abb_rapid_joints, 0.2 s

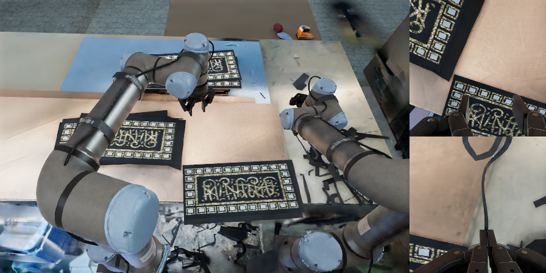R joints -80 -100 -111 -59 90 -11, 523 -394 124, -1 0 -100, 34 -94 -1, 3. L joints -105 -97 -86 -88 90 -42, 479 75 315, -1 0 -100, 42 -91 0, 50. Camera -99 45 1055, 53 -1 -85, 3 -100 3
T_ROB_R: MoveAbsJ [-80.2,-100.3,-111.1,-58.8,90.4,-10.8], vmax, fine, tool0;
T_ROB_R: g_MoveTo 2.8;
T_ROB_L: MoveAbsJ [-105.5,-96.5,-86.1,-88.1,90.0,-41.6], vmax, fine, tool0;
T_ROB_L: g_MoveTo 50.1;

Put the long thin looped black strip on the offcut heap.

T_ROB_R: MoveAbsJ [-81.3,-99.7,-111.1,-59.3,90.3,-10.5], vmax, fine, tool0;
T_ROB_R: g_MoveTo 0.3;
